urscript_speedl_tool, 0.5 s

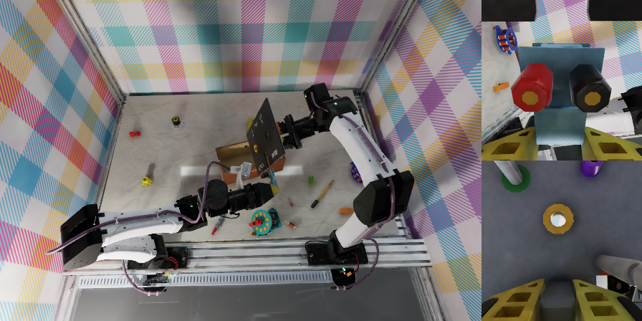R 78 657 441, -91 39 -14, 27 29 -92, 18. L 88 698 296, 95 11 30, 19 -95 -25, 28. Camera 959, -1 87 49, 100 1 0

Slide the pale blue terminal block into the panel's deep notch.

speedl(in_tool([0.000, 0.000, 0.000, 0.00, 0.00, 0.00]), a=5) # right
rq_move(255) # right
speedl(in_tool([0.007, -0.006, 0.012, 0.00, 0.01, -0.05]), a=5) # left
rq_move(255) # left
